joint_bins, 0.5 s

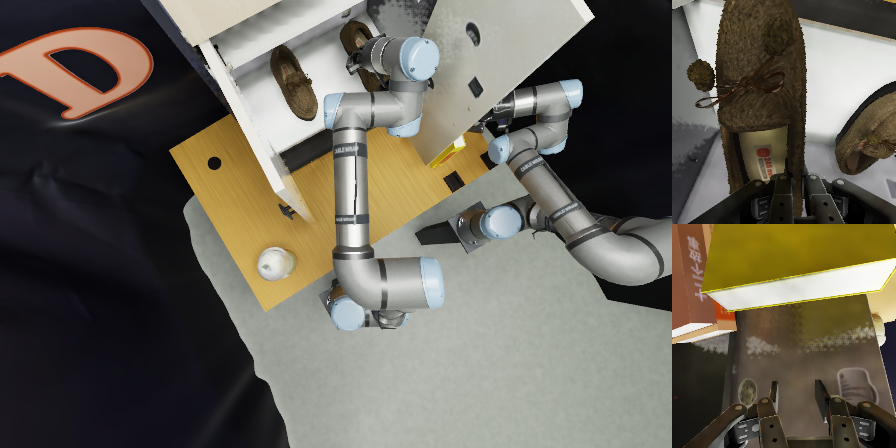R joints -100 -70 -134 -31 149 129, 389 -285 356, 45 78 -43, -87 50 0, 42. L joints -118 -109 -65 -60 111 147, 647 -81 479, 66 5 -75, -17 98 -8, 10. Camera 204 233 1288, 7 -4 -100, -50 -87 0

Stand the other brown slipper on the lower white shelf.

128 128 128 128 128 128 121 128 110 155 120 128 155 0
